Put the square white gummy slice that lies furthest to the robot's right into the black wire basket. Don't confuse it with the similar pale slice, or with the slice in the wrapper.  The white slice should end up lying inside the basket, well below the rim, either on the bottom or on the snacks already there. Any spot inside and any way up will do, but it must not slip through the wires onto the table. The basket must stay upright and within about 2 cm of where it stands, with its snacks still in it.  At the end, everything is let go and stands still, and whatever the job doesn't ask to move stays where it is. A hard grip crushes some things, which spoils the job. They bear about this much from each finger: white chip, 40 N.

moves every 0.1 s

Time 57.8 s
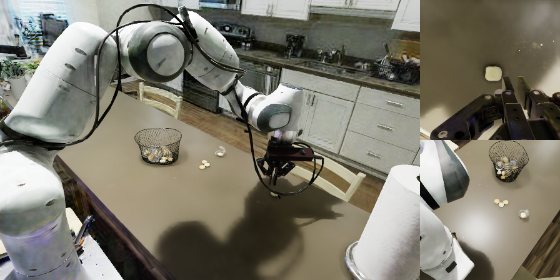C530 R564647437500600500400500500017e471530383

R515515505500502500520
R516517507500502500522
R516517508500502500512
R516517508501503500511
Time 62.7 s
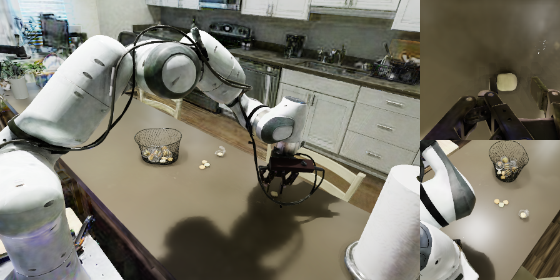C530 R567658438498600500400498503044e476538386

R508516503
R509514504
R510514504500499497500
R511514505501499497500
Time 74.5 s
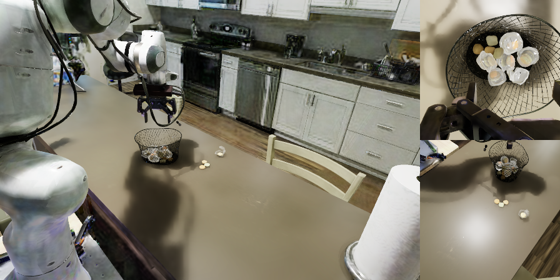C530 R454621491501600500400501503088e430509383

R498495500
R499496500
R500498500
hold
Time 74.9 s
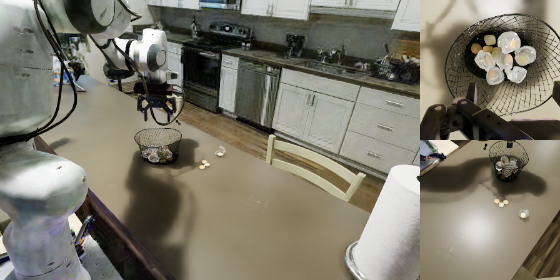C530 R454620491500600500400500503088e431509382

hold
hold
hold
hold
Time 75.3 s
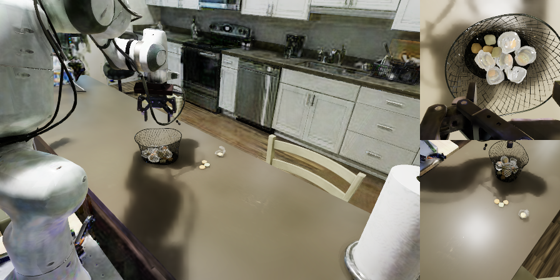C530 R454620491499600500400499503088e431509382

hold
hold
hold
hold
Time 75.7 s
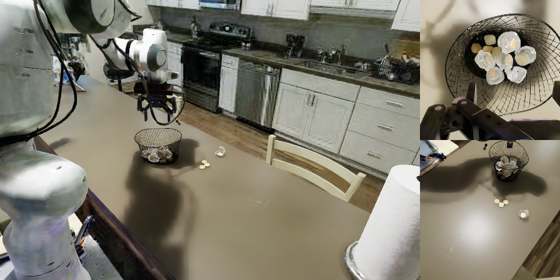C530 R454620491499600500400499503088e431509382

hold
hold
hold
hold
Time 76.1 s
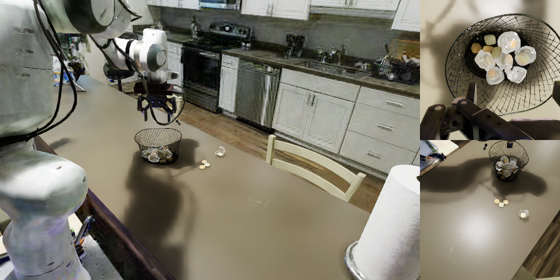C530 R454620491499600500400499503088e431509382

hold
hold
hold
hold
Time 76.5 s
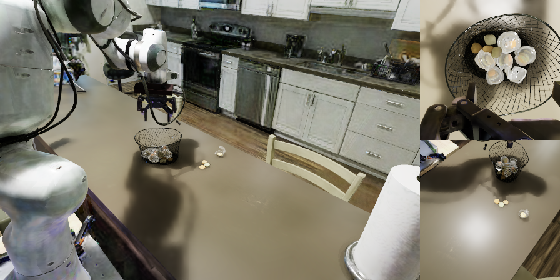C530 R454620491499600500400499503088e431509382

done
